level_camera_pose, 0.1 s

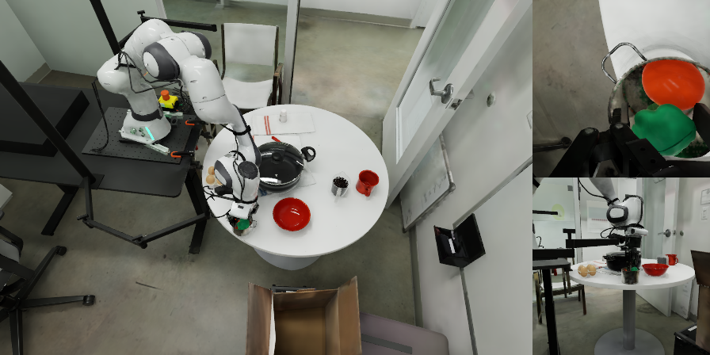R -93 1113 554, -13 99 -5, 84 14 52, 56. Camera 1171, 1 82 57, 100 -1 0
R477778389487599495584514552056

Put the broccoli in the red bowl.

R477779388487599494584514552056
